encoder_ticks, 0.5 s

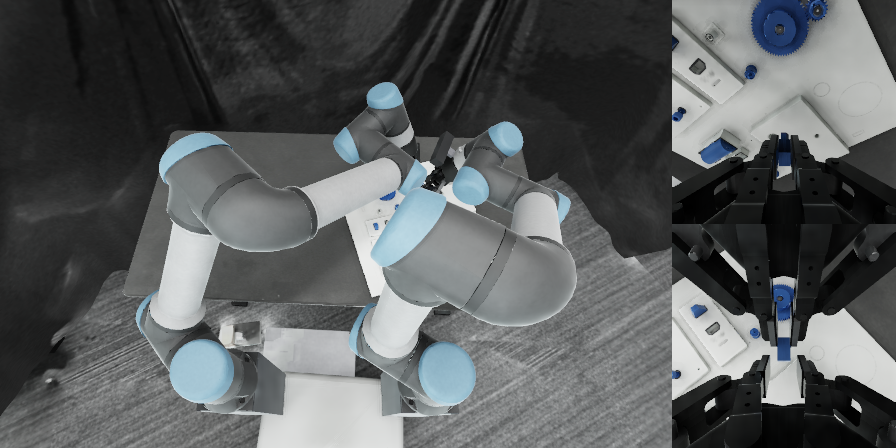R joints -211 -83 120 -124 -64 -98, 511 -277 121, 18 41 -90, 91 -41 0, 25. L joints -226 -56 84 -128 -112 -114, 527 -240 126, -17 -38 -91, 91 -40 0, 11. Camera -92 -42 1046, 46 2 -89, 1 -100 -2
-356,1102,3416,640,1321,932,25,-524,1406,3006,597,770,750,11

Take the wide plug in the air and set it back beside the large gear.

-356,1102,3416,641,1321,932,0,-524,1405,3007,596,770,749,0
